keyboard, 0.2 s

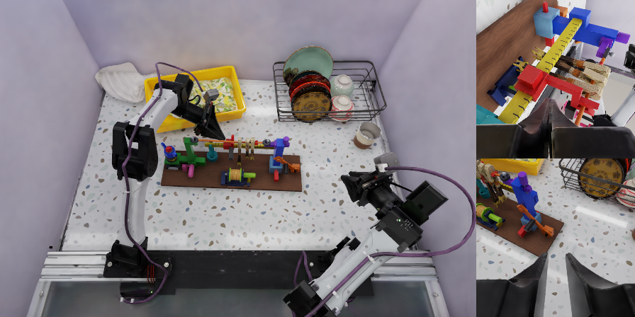R 300 719 351, -43 22 88, 90 1 43, 20. L -49 824 542, 87 47 -17, 46 -88 -5, 0. Camera 966, 0 87 49, 100 -1 0

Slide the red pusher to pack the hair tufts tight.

R> a1 x1 L> d6 f9 w1 i1
